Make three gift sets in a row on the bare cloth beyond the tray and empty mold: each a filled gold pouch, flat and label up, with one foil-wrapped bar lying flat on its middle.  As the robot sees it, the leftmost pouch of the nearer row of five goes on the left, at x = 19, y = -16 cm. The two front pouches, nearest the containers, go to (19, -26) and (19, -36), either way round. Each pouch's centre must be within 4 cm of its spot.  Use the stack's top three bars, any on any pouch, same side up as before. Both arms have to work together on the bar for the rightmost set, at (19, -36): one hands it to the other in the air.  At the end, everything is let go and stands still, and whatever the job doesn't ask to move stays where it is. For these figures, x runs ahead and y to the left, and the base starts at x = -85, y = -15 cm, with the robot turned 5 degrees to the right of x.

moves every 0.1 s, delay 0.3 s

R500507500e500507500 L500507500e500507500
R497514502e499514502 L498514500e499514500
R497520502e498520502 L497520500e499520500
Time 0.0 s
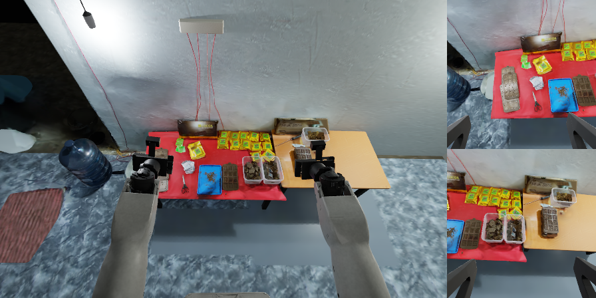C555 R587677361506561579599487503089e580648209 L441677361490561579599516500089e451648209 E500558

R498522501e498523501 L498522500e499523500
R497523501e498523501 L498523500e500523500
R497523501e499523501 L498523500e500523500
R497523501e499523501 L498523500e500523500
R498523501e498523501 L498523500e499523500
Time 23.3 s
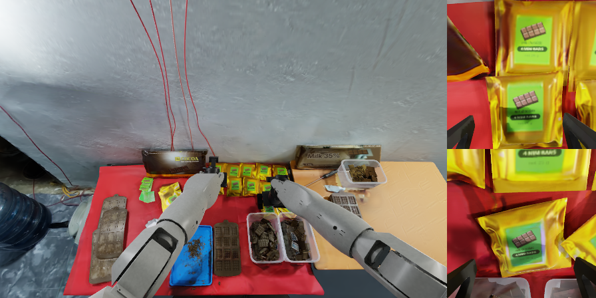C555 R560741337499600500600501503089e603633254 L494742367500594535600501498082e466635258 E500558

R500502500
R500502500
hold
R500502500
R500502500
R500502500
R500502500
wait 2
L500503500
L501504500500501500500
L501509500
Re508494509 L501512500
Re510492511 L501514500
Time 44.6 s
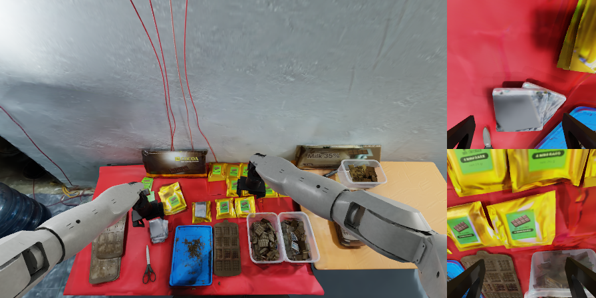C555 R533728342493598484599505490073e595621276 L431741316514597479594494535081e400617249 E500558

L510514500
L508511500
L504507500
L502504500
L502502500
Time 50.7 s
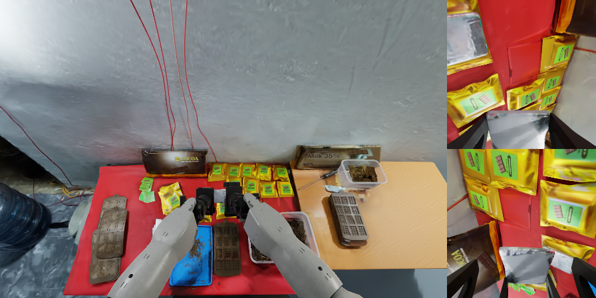C555 R510718339477584549503551414085e579647223 L492725341523580555495444583055e440645215 E500558

hold
R496505501
R491508502
R485512504
R480512506
R480509509e475501506
R483506509e477501505
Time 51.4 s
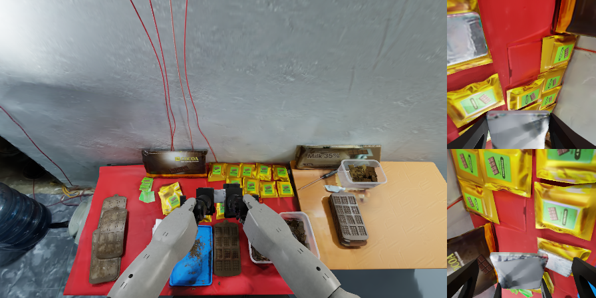C555 R510721338477585548503550413085e578647223 L492725341523580555496444583055e440645215 E500558

R488505505
R493504502
R499502502500500500465
R500501502501500500465
R499500502501500500477
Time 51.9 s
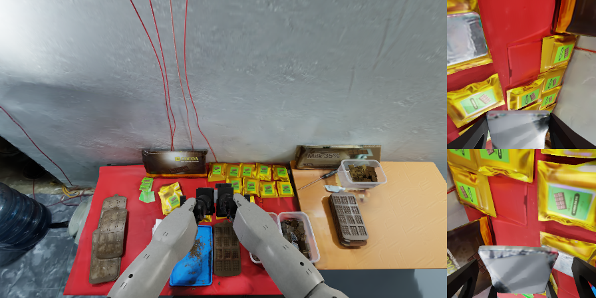C555 R502725340477585548503550413085e569647225 L492725341523580555496444583055e440645215 E500558

R499501500500500500491
R500501500500500500491
R500502500500500500491
hold
hold
hold
R500502499
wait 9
L500502500500500500522
L500502500500500500522
L501502499499500500516
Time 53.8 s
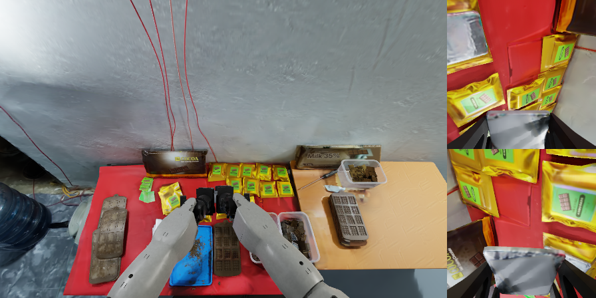C555 R502725341477584549503551414060e569646226 L493725341523580555496444583055e440645215 E500558

L505503496
L504503497
L503503498
L502502499
L500500498
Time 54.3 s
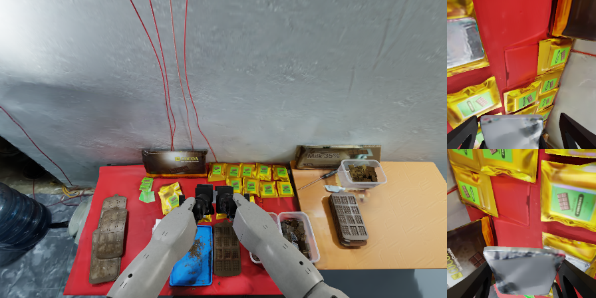C555 R502725341477584549503551414060e569646226 L491724342522580556495444583075e440645216 E500558

L499498497500501500500
L490493490499508503500e493501489
L479491482497514507500e480498487
R502501500499498499490 L465495476495522511500
R504501500499495498490 L456498475494529514500
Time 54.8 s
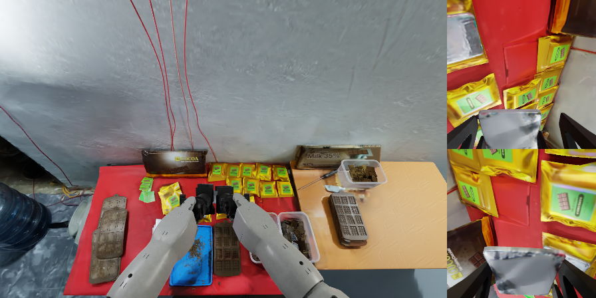C555 R502725341477584549503551414060e569646226 L492723341523580555498444583075e438644215 E500558

R512502501496485495490 L447500478494534516500
R521501505495476492490 L443498483494536517500
R532498512495470490490 L443497485494537517505
R537497515495468489490 L443498484494537518505
R536498513494467488490 L445499483494536517500
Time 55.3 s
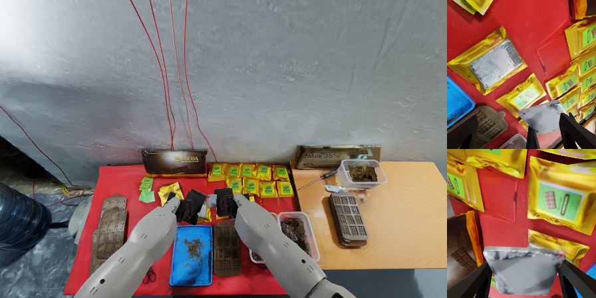C555 R502727337473588539518545413060e573646229 L479722328528589535541456580075e421639215 E500558

R533498512494467488490 L448498485495534516500
R530498510494466489490 L452503486495532515500
R529498510494466489490 L453508485494532515500
R531498511494467489490 L460522488495527513500
R531498511493467489490e514473547 L465533491496522510500e492489523
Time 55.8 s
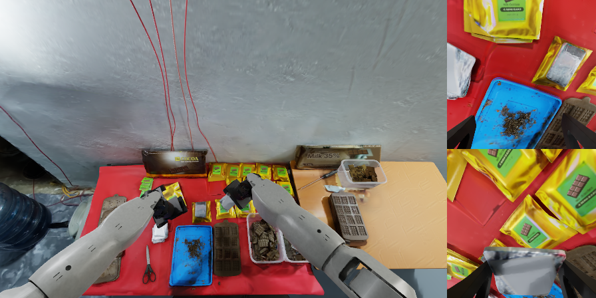C555 R515726339474595515567529431060e587640246 L458722318518598511587479545079e401627223 E500558

R531503512494468489490e507473547 L478541495497512506500e502497522
R532509512493467489490e498473545 L489541500499506503500
R528520514495474491490e486480537 L494528509
R519528514497484494490 L504518506
R504522509499493497490 L507509501e503500510
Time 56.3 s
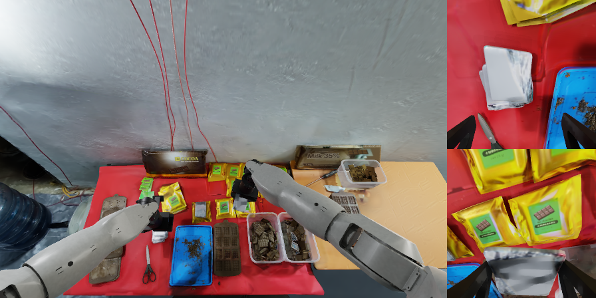C555 R527728339491599490598508484060e590630265 L440736308500600497600500503079e395620231 E500558

R496517502 L503505500e498497510
R494510499e493497507 L500500503
R499504500e500497506 L495498508
R501499504 L496500505
R503497510 L499501501
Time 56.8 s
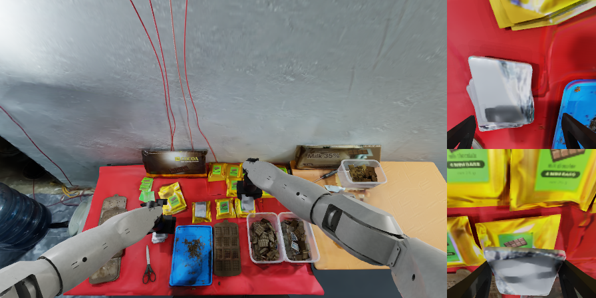C555 R533739343501599485600500504060e582625275 L442743309500600497600500502079e399622235 E500558

R502499505 L499502499
L500502499
hold
R501502501
hold
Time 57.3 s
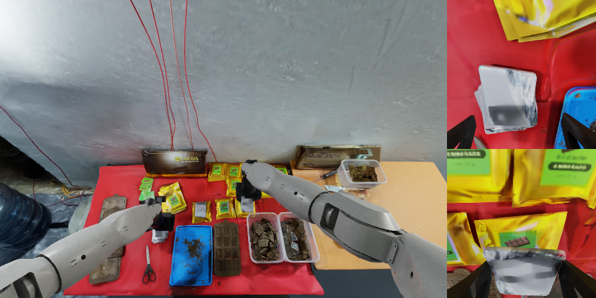C555 R533739342501599484600500505060e581624276 L441742311499600499600501503079e398621236 E500558

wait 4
R498505498
R497509497
R498514496 L497504502
R495516496 L495506502e498497509
R495514497e489498505 L494511502e501498511
R497511498e492497506 L495511506
R499504503 L496511508
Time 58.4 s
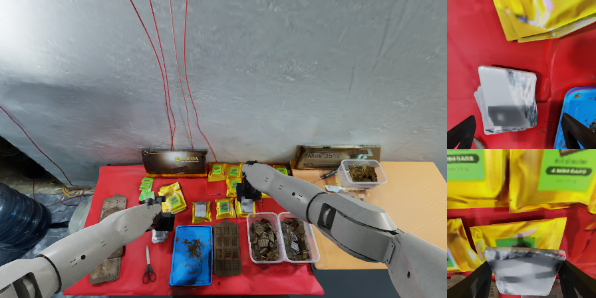C555 R533742342501599484600500504060e579624276 L440743311500600499600500503079e398621236 E500558

R500500507 L499511504
R500501503501501500519 L507509501
R501502500501501500519 L507507499
R500502498500500500515 L504504500e501499507
R500502498e502499504 L501502501e499498506
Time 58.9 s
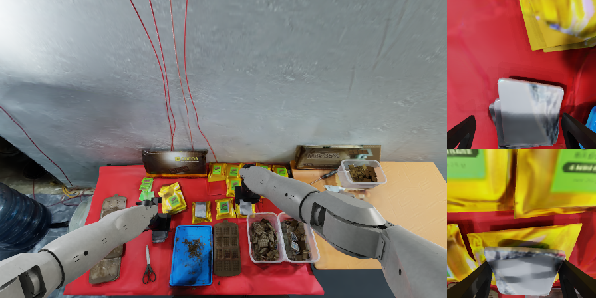C555 R532745341501599484600500505061e575623278 L436747312499600499600501503079e399621239 E500558

R501502499e501498504 L501500503
L500499505
R499500504 L500501502
L501502499
R499503498 L501502500
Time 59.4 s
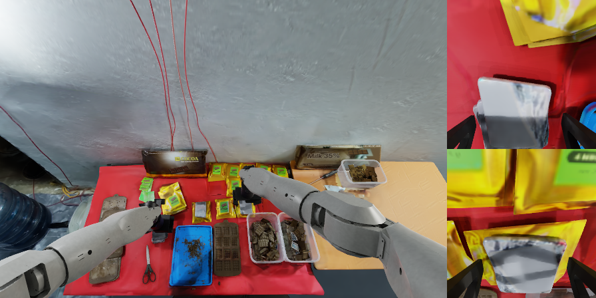C555 R532746340501599484600500505077e576623278 L439749311500600498600500503079e400621240 E500558

R500503498
R500501500
hold
hold
hold
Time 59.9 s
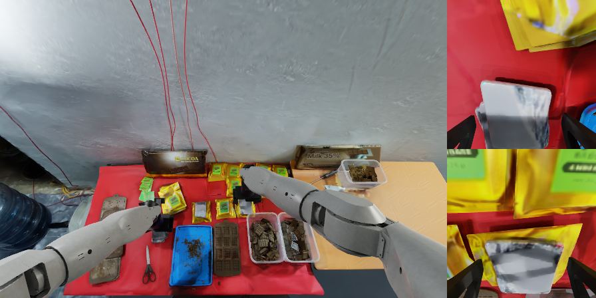C555 R532746341501599485600500505077e576623278 L438748312499600499600501503079e400621241 E500558

hold
R500502500
R500502500
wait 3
R500498500 L500501500500500500462
R500494500 L500501500500500500462
R504477500 L500502500500500500476
R507463502 L501502500500500500490
R527452508503500501500 L500502499500500500490
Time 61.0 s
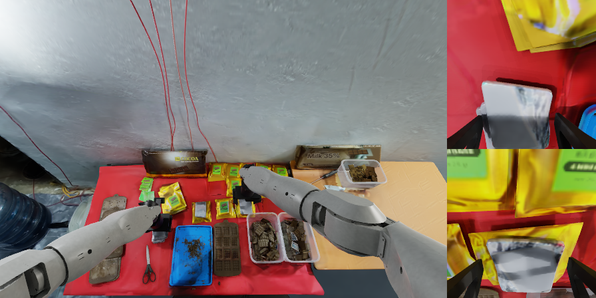C555 R532745341501599484600500505077e578622278 L438748312499600499600501503060e400621241 E500558

R548450513506500500500 L500501500500500500490e497497506
R567460515507500499500e575473498 L500497500e494494506
R578468516508500499500e574470496 L501492500
R567479515507500499500e556474497 L501481501
R551488512505500499500e539481498 L501474501
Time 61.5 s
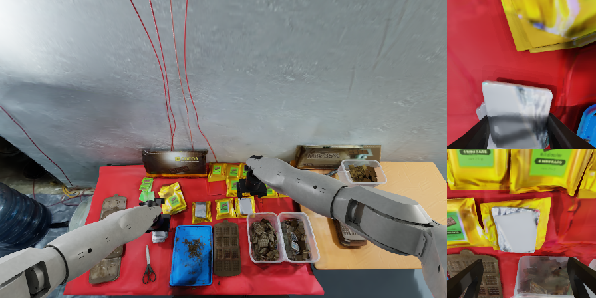C555 R535729342499599487600501506077e595619279 L438749312499600499600501503053e400620241 E500558

R528496507 L519480507
R503500502 L536491512
R491501499 L560499517500499499490
R493502498 L582500520500500497490
R498503498e501498503 L587501521
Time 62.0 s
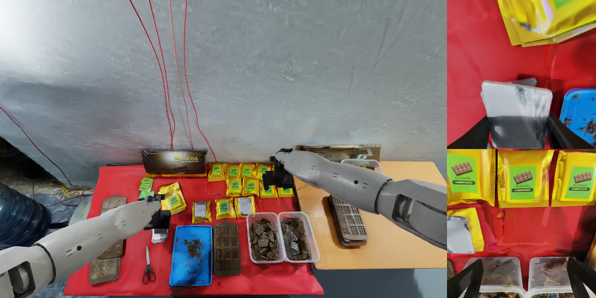C555 R561720349502600495600499505077e617609278 L440740313497600499600503504053e397617242 E500558

R499503498e501497503 L583500523500499498490
L578500524
R500499504 L577501524
L577501523
R500503498 L579500522500499499490e564506528
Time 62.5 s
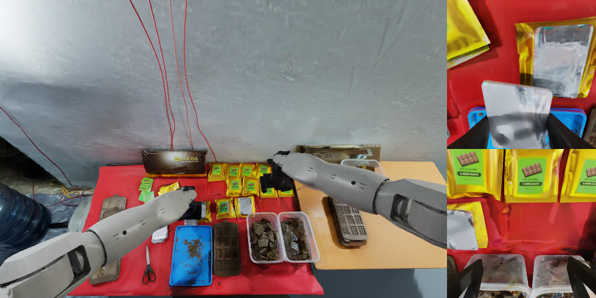C555 R559722347501600494600499506077e616608279 L471740322499600498600501504053e414626251 E500558

R500502499 L563500518e552502524
L546500514e539500518
L522501509
L504505504
R500502499 L493507501
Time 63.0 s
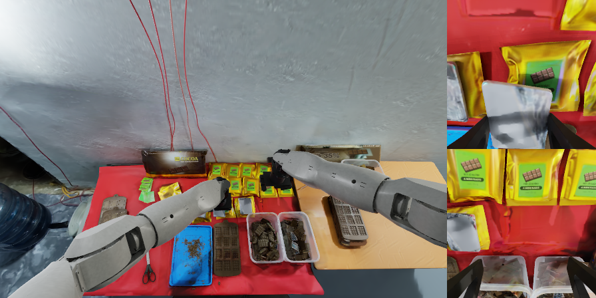C555 R559720348501600495600500506077e616608279 L504740332500600498600500506053e440630262 E500558

R500502499 L495505499
R500502500 L500502499
hold
R500502500
hold
